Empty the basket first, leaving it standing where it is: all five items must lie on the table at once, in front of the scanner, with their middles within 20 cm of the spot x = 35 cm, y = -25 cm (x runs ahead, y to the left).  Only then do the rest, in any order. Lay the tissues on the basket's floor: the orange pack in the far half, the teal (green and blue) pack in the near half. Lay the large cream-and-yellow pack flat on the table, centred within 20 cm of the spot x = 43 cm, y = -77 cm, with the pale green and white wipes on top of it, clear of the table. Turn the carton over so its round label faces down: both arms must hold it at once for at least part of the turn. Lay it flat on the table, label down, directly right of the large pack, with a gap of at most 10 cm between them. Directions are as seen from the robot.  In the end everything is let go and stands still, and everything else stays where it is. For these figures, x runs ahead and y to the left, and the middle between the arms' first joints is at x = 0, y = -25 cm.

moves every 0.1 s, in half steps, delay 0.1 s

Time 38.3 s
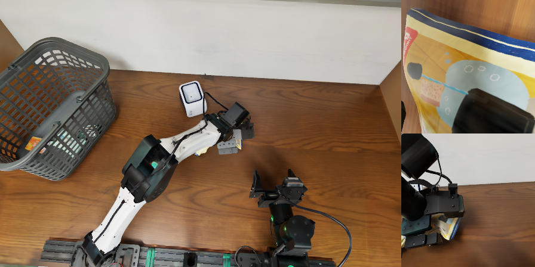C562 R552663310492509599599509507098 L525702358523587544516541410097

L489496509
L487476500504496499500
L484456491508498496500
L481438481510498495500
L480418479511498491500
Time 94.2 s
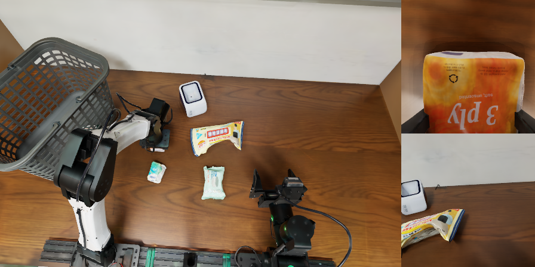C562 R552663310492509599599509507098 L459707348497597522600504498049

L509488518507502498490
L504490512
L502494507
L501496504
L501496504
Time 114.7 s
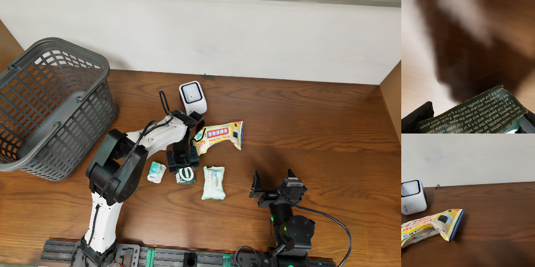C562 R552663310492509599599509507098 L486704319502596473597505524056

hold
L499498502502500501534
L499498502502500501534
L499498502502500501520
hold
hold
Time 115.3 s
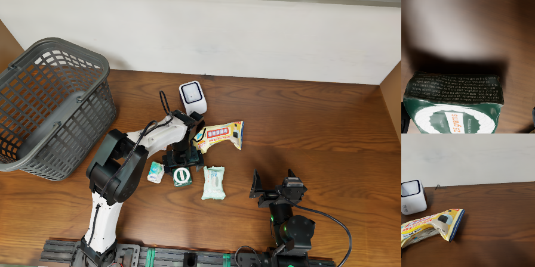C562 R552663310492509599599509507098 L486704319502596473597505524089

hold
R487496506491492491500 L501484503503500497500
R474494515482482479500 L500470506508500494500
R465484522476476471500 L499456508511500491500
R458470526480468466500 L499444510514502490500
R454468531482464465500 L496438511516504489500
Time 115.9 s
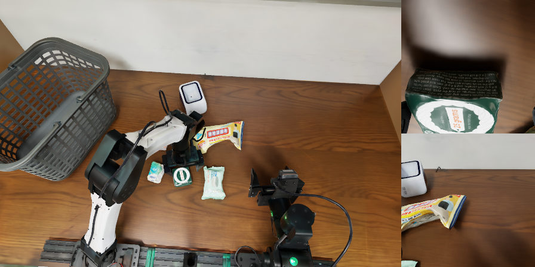C562 R550665312488524596599502512098 L486702320503597475597503524089

R455474534480464464500 L493440508516506489500
R455478535480462464500 L473446504517512493491
R455478540482462465500 L455450502516518497491
R456476544484460465500 L437452504518524502492
R456478544484460465500 L427454505520528504500
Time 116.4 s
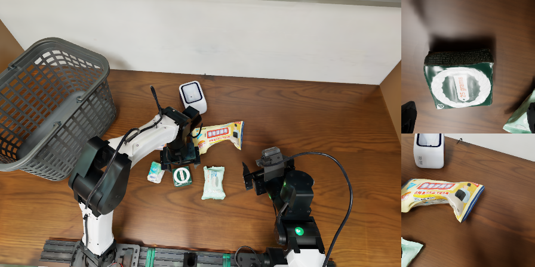C562 R543663320475546585593487534098 L484694320506598483599496516080

R457478547485458468500 L419454503519530506500
R458480549485458468500 L414456499519532506500
R457480553487456468500 L416460499518532508500
R456480555489456469500 L420462499518534508500
R458484556489456469500 L429466498518534508500
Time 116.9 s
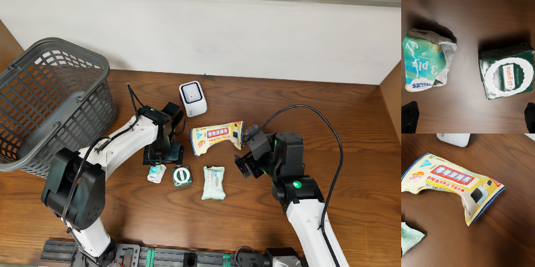C562 R536664328468566569580480556098 L471688320503600492600497501078

R458486556489454471500 L432468496518534508500
R460490556489454471500 L450476498515524507500
R460492556489454471500 L468484500509514505500
R460494558489454471500 L480490502505508504500
R461496559490454472500 L485492501
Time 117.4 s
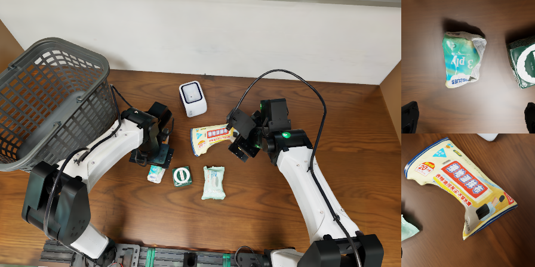C562 R529664340467583545555478580098 L462684319498600500598502482078

R463498559490454472500 L485492499
R466502558490454472500 L487492500
R468506559490454472500 L489492501
R471510556490454472500 L494492500
R473512550490452472500 L496496499
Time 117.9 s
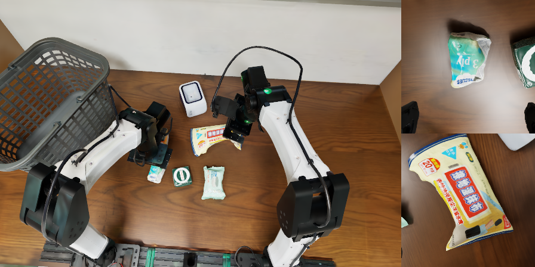C562 R522665350472593524528484595098 L461683319497600501598503481078

R474516546492452472500
R479518539492452472500
R484522530490452472500
R491526522494464479500
R494530517499478489500
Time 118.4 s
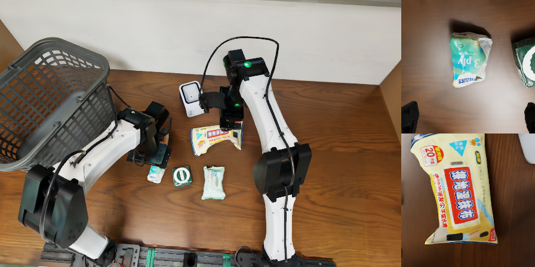C562 R518668357484598507498492600098 L460683319497600502598503481078

R500526506498488493500
R501524498495492496500
R499530497495494496500
R499536497492496497500
R499540496491496497500
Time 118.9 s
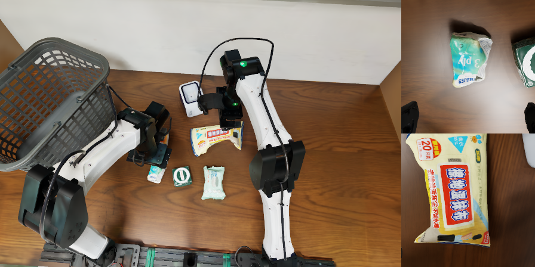C562 R518671359487599507492492599098 L460683319497600502598503481078

R499534496491498497500
R499534496491498497500
R499530496492498497500
R499526496492498497500
R500524494492498497500
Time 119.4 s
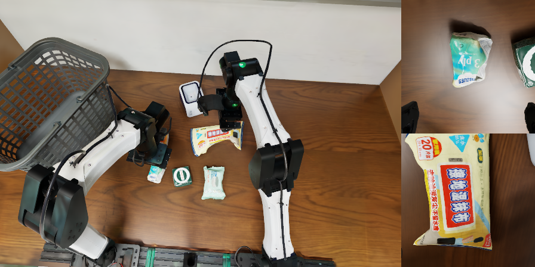C562 R518672359487599506491493599098 L460683319497600502598503481078

R499524496494498498500
R499520496494498498500
R499514496
R499508497
hold
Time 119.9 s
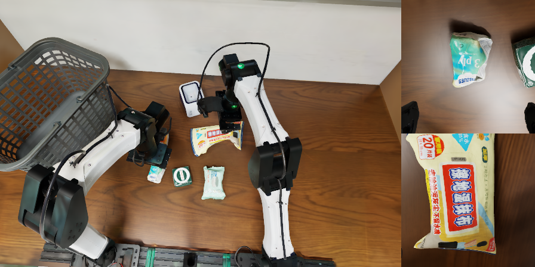C562 R518675358488599503491496600098 L460683319497600502598503481078

hold
hold
hold
R494528500501498490500 L500520500
R489556501504496482500 L500542500
R489572496502496475500 L499554502
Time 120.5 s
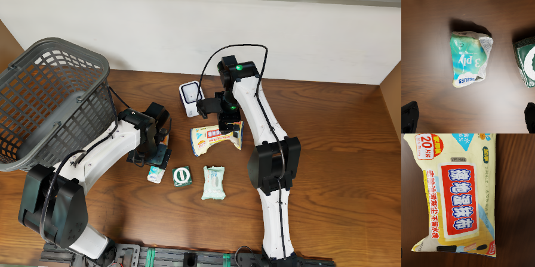C562 R517679359490599503489496599098 L460684319497600501598503481078

R495572496503498480500 L499568502
R503570503503502484500 L499578502
R512550502500506487500 L499566497495500503500
R512544502501506492500 L497558495492500504500
R504542506501506496500 L500548500
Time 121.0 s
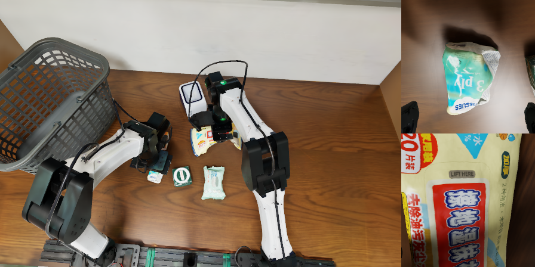C562 R515693358501600504485496599098 L460695319498600503598503482078

R504544501 L500548500
R502536501 L499544497
R503534499 L499538497
R503528499 L499534497
R502524501 L499530497
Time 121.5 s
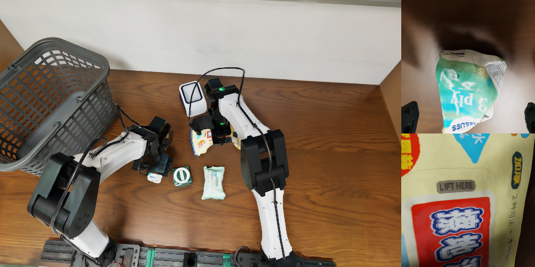C562 R516701359502600505486496599098 L460701319498600503598503481078

R502520501 L501528498
R502520501 L500528500
R502518501 L500526500
R502516501 L501526498
R502514501 L501524498
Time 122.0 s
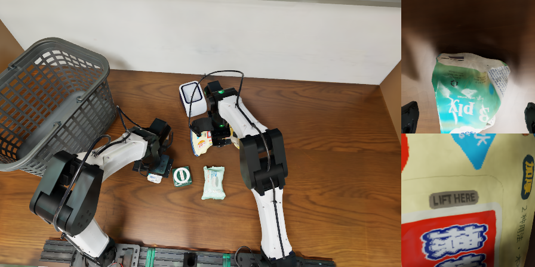C562 R516704359502600505486496599098 L460703319498600503598503481078

R502512501 L501524498
R502510501 L501522498
R502508501501504498491 L501520498496500501491
R502506501501504498491 L500518500497500501491
R502506501500504500482 L500518500497500501482
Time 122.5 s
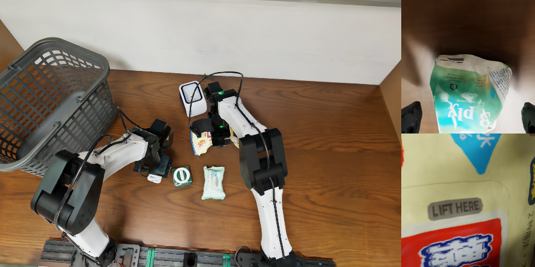C562 R516705359502600504486496599092 L460704319498600503598503481071

R502504501500502500482 L499514497496500501482
R500502500500502500482 L499508497497500501482
R502502501498502499482 L500504500500500500482
R502502501498500499491 L502502501500500500482
R499502502500500500491 L502502501500500500482
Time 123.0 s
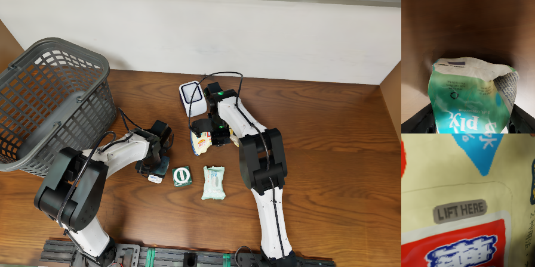C562 R515705359502600504487496599085 L460706319497600501598503481050

R499502502500500500491 L502500501500500500491
L502500501500500500491
L502500501500500500491
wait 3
R502476501506502502490 L501462504512500496490
R502450501511504504490 L500422506522498490490
R509446499511510504490 L494396513524496491490
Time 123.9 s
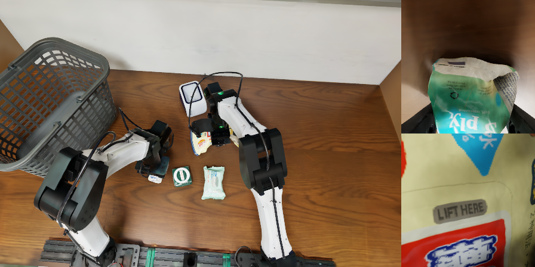C562 R515705359502600504487496599085 L460706319497600502598503481049

R513440498511516504490 L489382522521492494490
R518434497511520506490 L484390528513490498490
R514434496511516504490 L492414537516492497490
R522432499511518504490 L486412542518492496490
R532430500511522504490 L478404541518490497490
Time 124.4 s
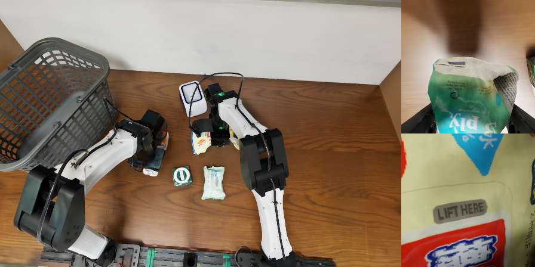C562 R516705358502600504494496600085 L458691320499600507599502485049

R541428503513526504490 L472390547520490498490
R536428506513522504490 L482408542520494498490
R540428505513522504490 L476410541522494499490
R545426504514524503490 L468408538519494500490
R552424502514528503490 L460394544519492500490
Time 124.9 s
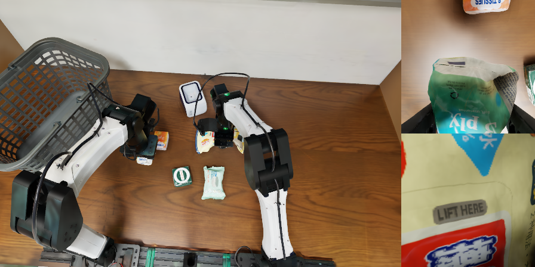C562 R521705357502600502506497600085 L454679326499599510600502492049

R542424506514522503490 L473412537519496500490
R543424504516522503490 L469418536518498502490
R546424501516522503490 L464418532516496503490
R553424499514526503490 L455406540518494504490
R542426506516520503490 L466430533516496503490
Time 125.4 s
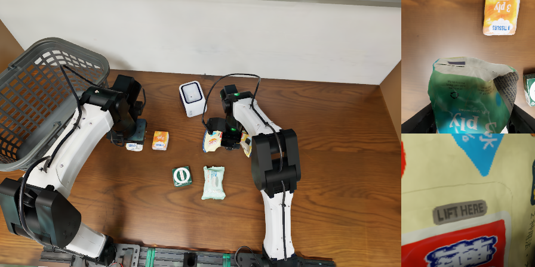C562 R529705355504600500520499598085 L448665332498599516600503498049

R542426506516520503490 L463434528514496503490
R546426501516522503490 L458430526513494504490
R553426499516526503490 L449414534518492504490
R544426502516520503490 L461430527516496503490
R544428502516520503490 L458432524516496503490
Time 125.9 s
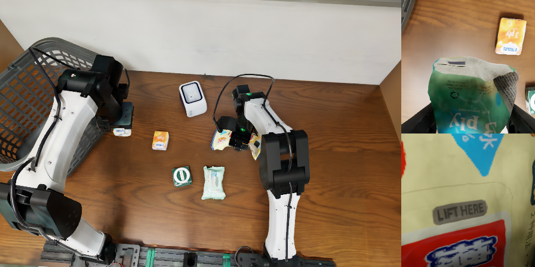C562 R539704353505600498535500594085 L439652339496597524600503506049

R544430500516522501490 L453432520515494505490
R554430497515524501490 L443420525518492504490
R544430502516520501490 L456434517515494505490
R546430502516520501490 L453436516517494506490
R547430497515522501490 L448434512517492506490
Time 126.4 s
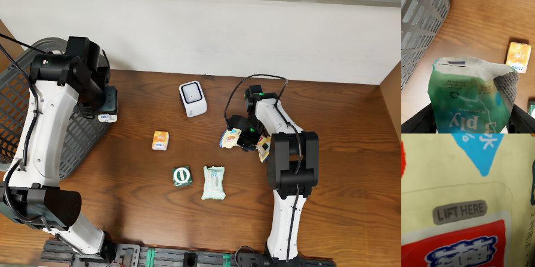C562 R547704352505600497547501588085 L431641343493595531599503513049

R554430495515524501490 L436422517522490505490
R546432496516520501490 L451436509517494506490
R546432496517520499490 L448444506515494505490
R548432495515522499490 L439448507515492505490
R556432496515524499490 L423442508520488504490
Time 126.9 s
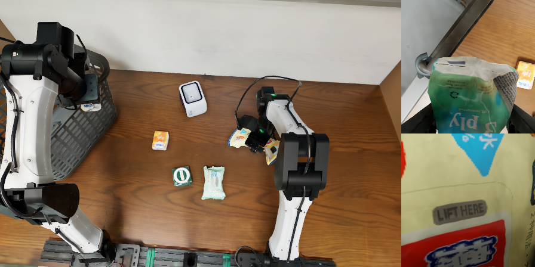C562 R555703350505600495558501581085 L420632347489591539598503521049

R547434499517520499490 L446452503516492503490
R546434494515520499490 L445460501514494503490
R547434492515522499490 L438468503512492502490
R556434491516524497490 L420472505512490502490
R544436494515520499490 L444474503510494501490
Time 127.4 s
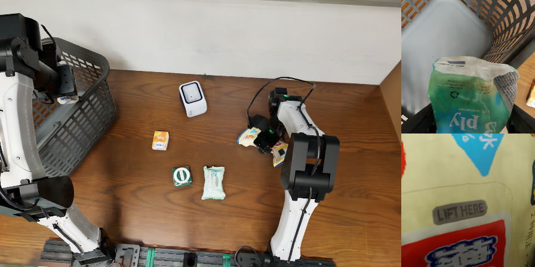C562 R564703348504600494569501572085 L405627349482588544595504532049

R545436492516520497490 L449486502509496499490
R547436490516522497490 L444496503505494497490
R556436489516524497490 L428506501503492497490
R546436494516520497490 L451502501503496497490
R546436494516520497490 L461512498501496496490
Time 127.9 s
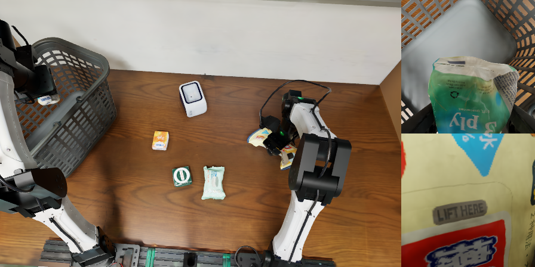C562 R574702346504600493579501562085 L391630349479589541591503541049

R545436492516520497490 L463520496499496496490
R554436489515524494490 L453542491492492491490
R543438491515520494490 L465540491492496493490
R543436491516520495490 L472550491489496490490
R546438490516520495490 L475556487489498490490
